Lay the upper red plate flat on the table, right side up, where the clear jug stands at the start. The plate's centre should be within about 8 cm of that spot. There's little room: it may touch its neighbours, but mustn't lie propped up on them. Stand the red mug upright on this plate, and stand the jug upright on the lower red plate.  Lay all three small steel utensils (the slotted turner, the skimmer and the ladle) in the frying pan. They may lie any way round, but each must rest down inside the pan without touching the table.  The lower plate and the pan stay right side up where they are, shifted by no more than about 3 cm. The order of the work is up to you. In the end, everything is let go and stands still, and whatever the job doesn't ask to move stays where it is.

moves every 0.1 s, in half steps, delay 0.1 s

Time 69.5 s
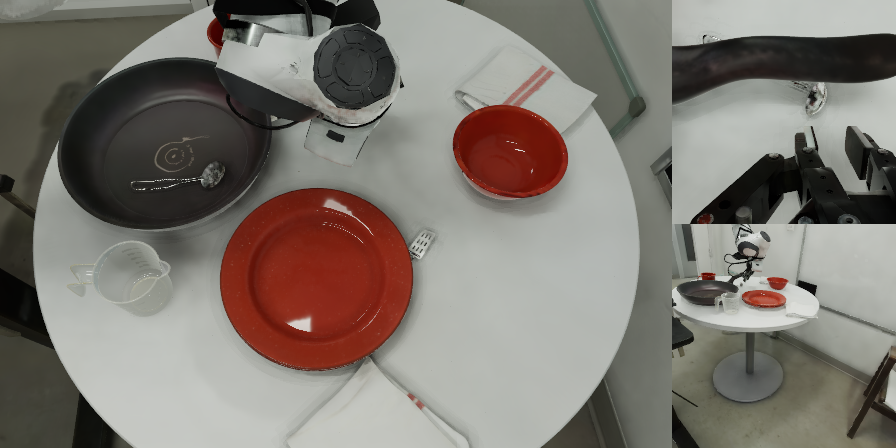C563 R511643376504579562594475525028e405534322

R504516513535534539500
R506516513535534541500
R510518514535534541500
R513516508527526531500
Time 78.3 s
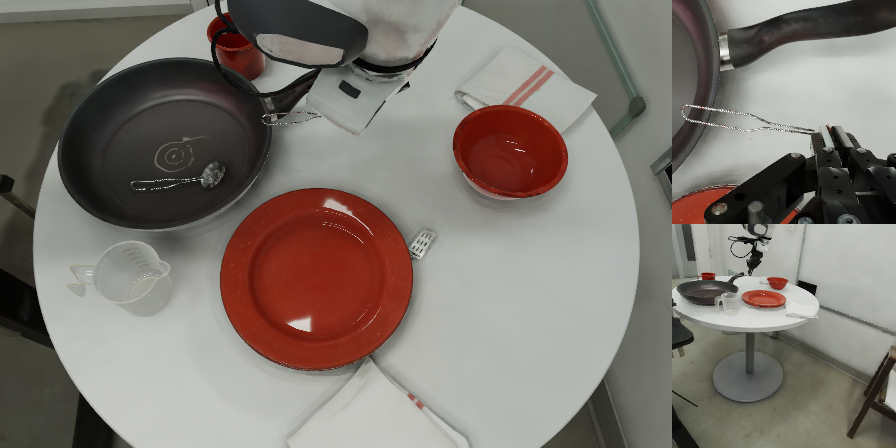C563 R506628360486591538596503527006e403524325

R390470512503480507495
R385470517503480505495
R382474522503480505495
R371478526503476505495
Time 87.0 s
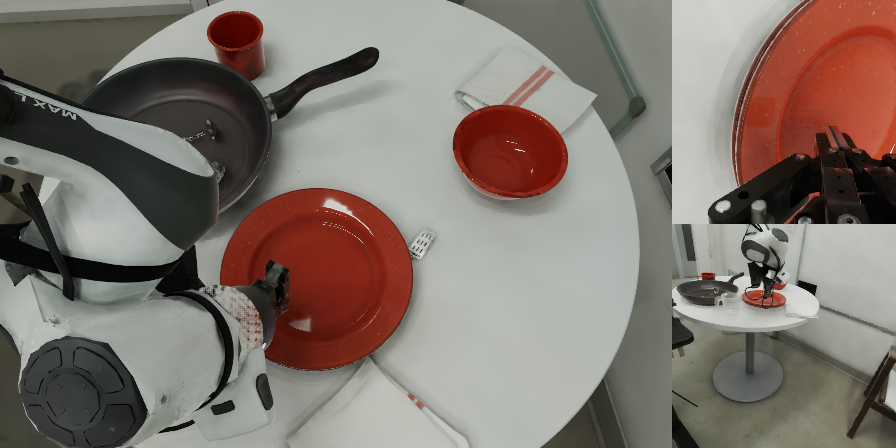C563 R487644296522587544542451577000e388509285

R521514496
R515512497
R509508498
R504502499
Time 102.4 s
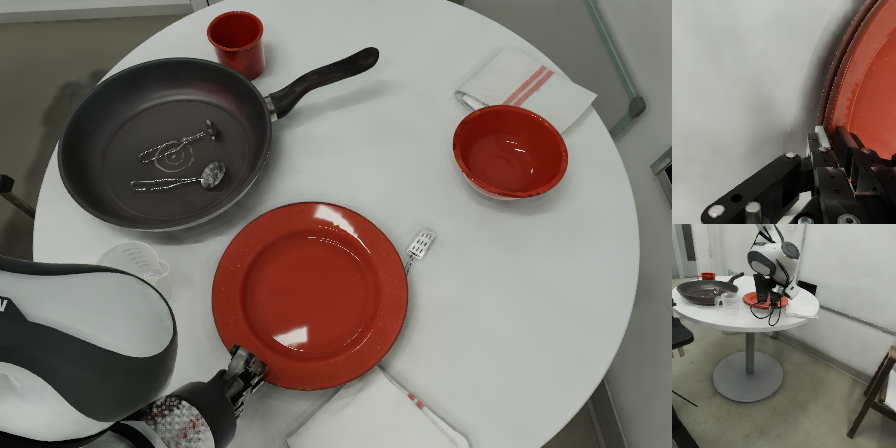C563 R480649276528582550539443572010e381515271

R491440494536500482490
R492438499545500476490
R496442499552498473491
R500446502554498472492
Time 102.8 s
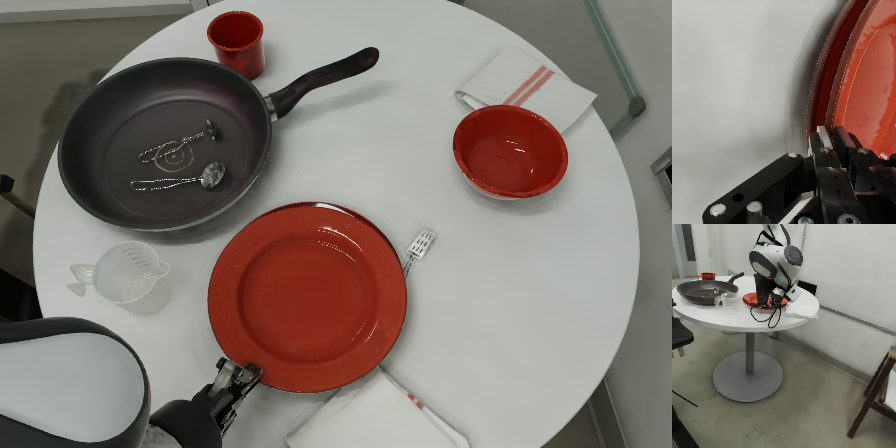C563 R479645275533573560536431563007e377516266

R505450505555498470493
R509450506555500470494
R511450506553500469495
R513450505544498474495
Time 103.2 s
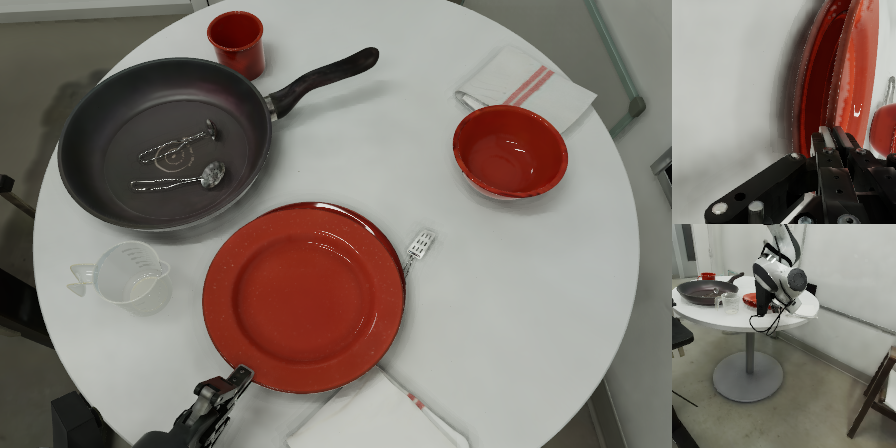C563 R477642275541552575527415545005e370525258

R513448505537498476496
R515448505526498482496
R515444505519498487496
R511442504514498490496
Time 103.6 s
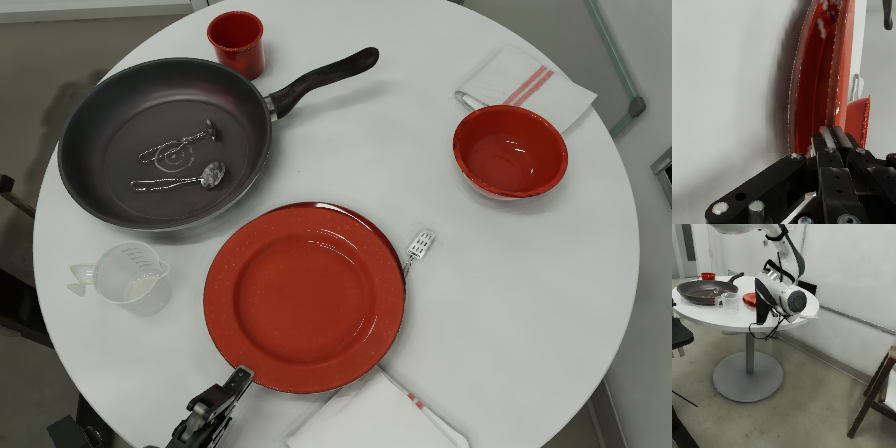C563 R478643275545539581520408533004e368534254

R509440504512498492496
R506442503512498492496
R503444505509496494496
R500452502509498494496
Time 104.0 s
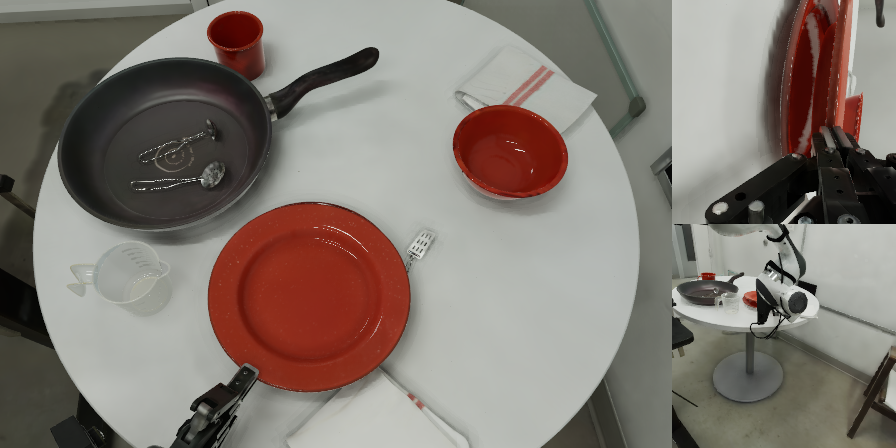C563 R479641275545536582518407531004e367535254

R496468499505498497496
R494482501
R493494503
R495498505
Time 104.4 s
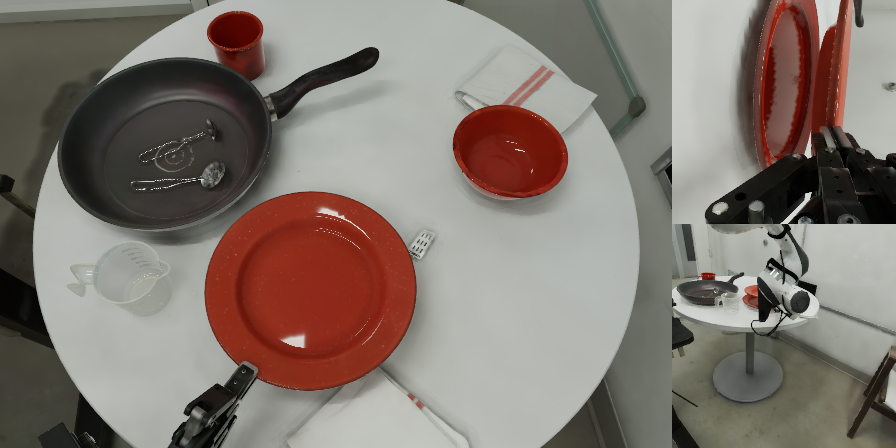C563 R480636274546531583515405527004e366535253

R495500507
R495502507
R495504505
R497504504
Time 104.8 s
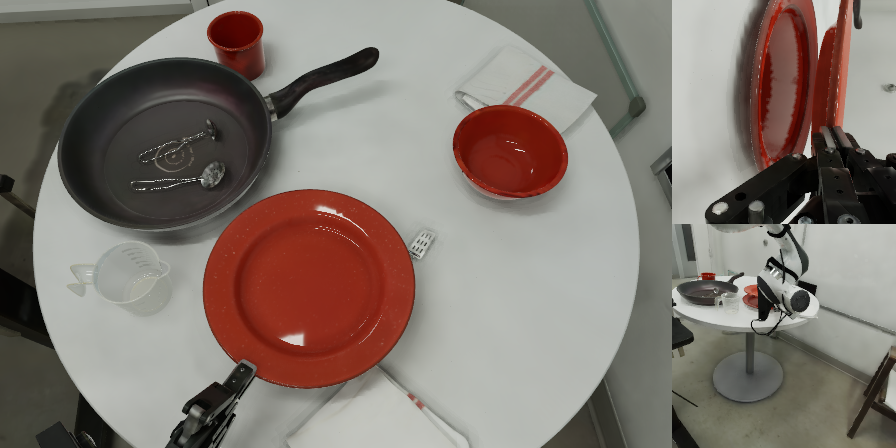C563 R479635275546531583515405528004e366534253

R498506500
R500506498
R501506496
R501506496
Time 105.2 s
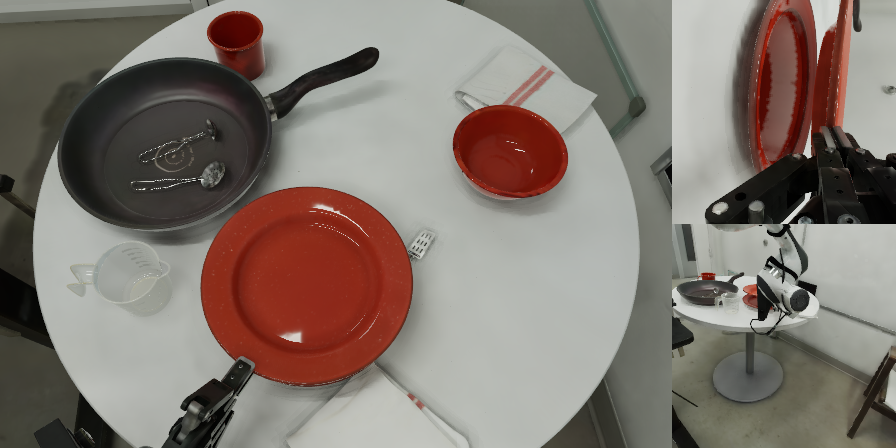C563 R479635276545532583515405528004e366534253

R502506498
R502504498
hold
hold
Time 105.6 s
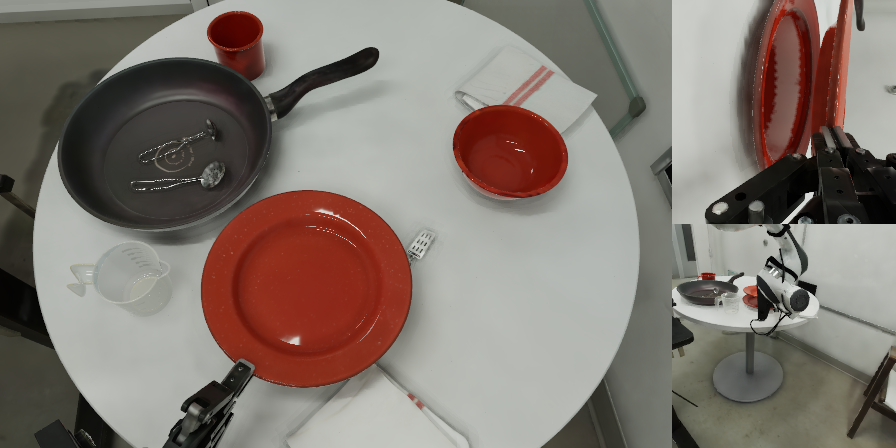C563 R479636275545533583516405528004e366533253

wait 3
R515482519500496500496
R529466538500492502496
R545462561500488502496
R557460578500484502496
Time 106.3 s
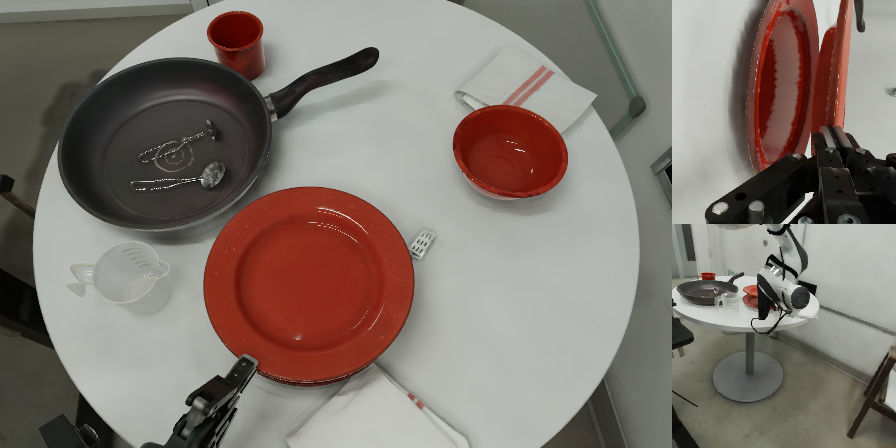C563 R481634278544533584516406529004e368532254

R552470569500486502496
R554480567498486502496
R556486561498486502496
R548490548498488502496
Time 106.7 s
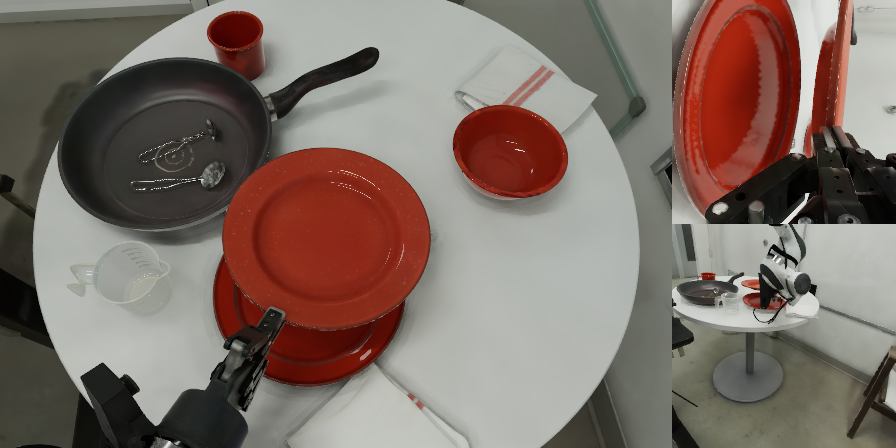C563 R488629290537535586514406532004e374530259

R549492552498486502496
R550494556496484501496
R542500547498486502496
R545508551493484503496
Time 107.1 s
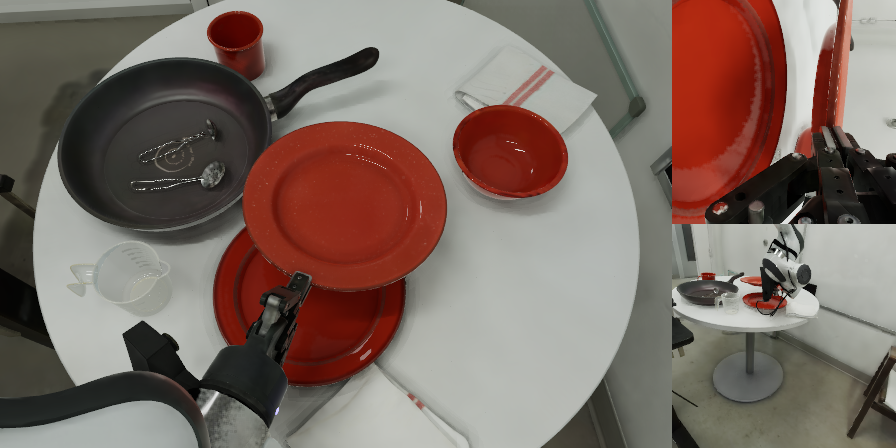C563 R495627299532537587513407535004e380530264

R547518554491484504496
R536546547491488506496
R522572543491492506496
R516580544495496503496
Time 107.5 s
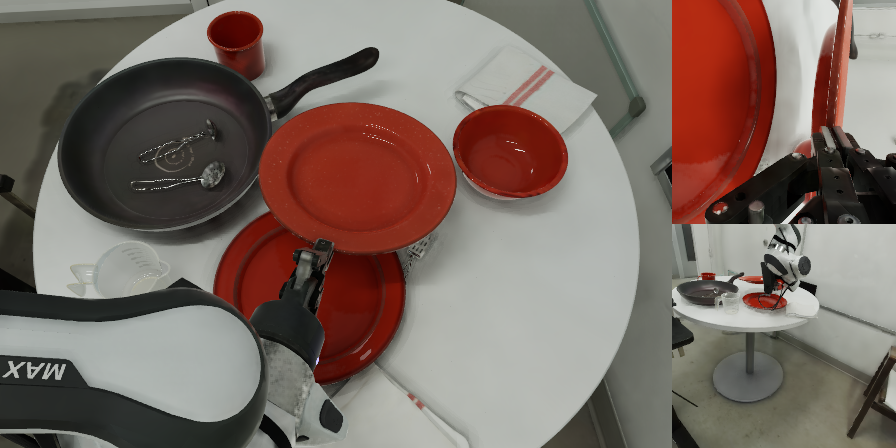C563 R501627309526542587512409540004e386532270

R515580541
R513560527
R514546525
R514532523
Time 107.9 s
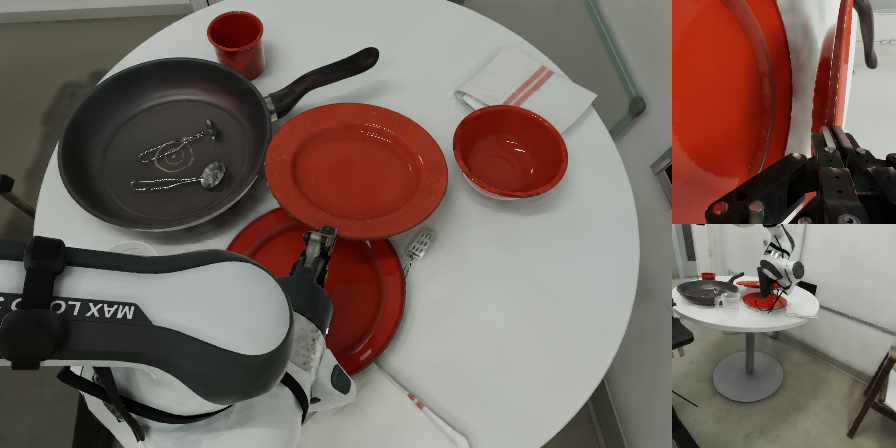C563 R502635317524544587513410542004e389536274

R514526525
R512520521
R512520521
R511518518
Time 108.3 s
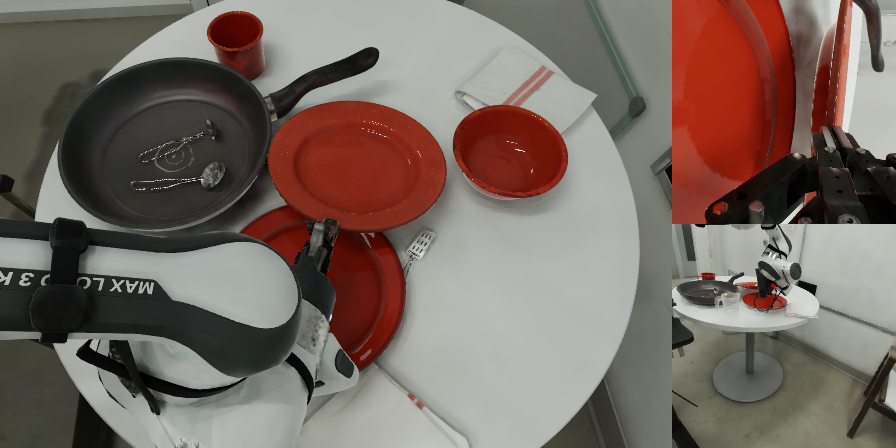C563 R502637321523545586513411543004e391537276

R509516518
R509516518
R507516518
R506516520
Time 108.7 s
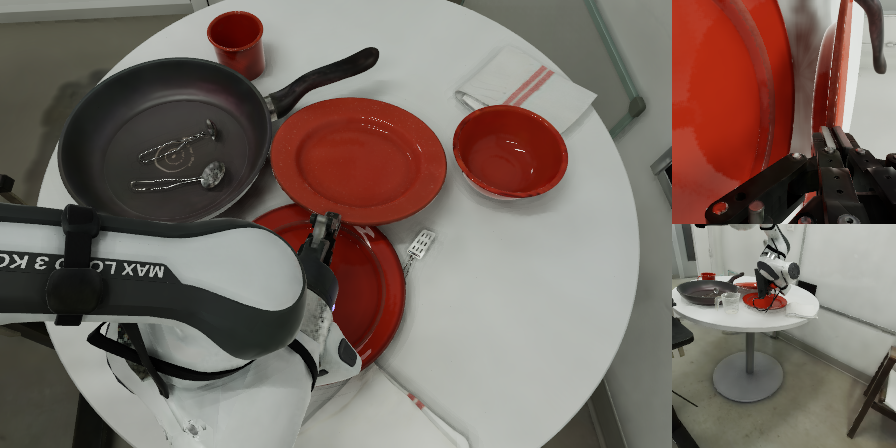C563 R503638324523545586513411543004e391537277

R505514515
R506512509
R505510505
R506510501
